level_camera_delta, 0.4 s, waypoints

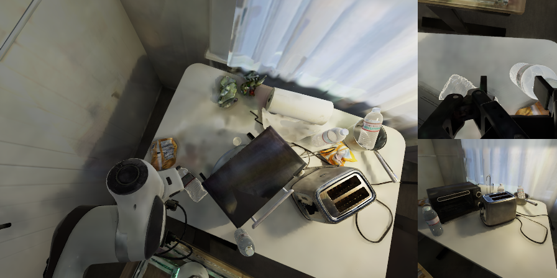R -171 654 -81, -7 97 -25, -95 1 31, 58. Camera 898, -1 98 21, 100 1 0

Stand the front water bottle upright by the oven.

R436504544501490501499
